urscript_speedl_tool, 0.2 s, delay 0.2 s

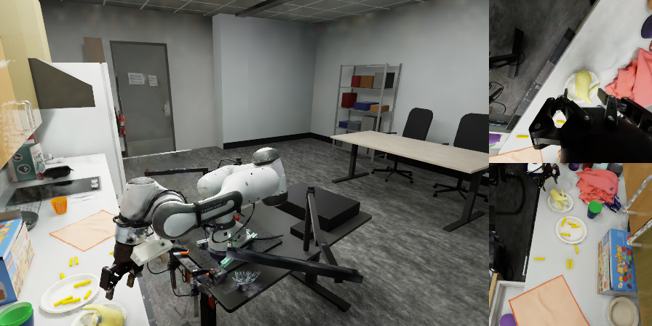R -370 606 663, -24 96 -16, -37 -24 -89, 74. Camera 716, 0 30 95, 100 0 0

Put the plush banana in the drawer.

speedl(in_tool([-0.002, -0.004, 0.002, 0.01, 0.01, 0.01]), a=5)
rq_move(40)
